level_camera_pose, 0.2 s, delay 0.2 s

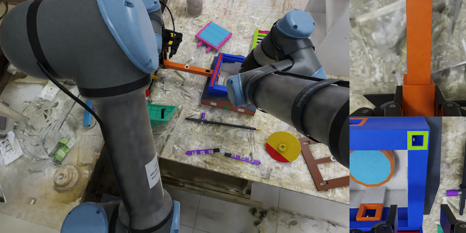R 130 723 434, -33 94 8, -30 -2 -95, 44. L -152 802 605, 0 100 0, -32 0 -95, 29. Camera 885, -12 91 40, 99 13 0
R533681359467594508470498405044 L462701401500600500468500405029

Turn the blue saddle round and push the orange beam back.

L461701402500600500468500405000
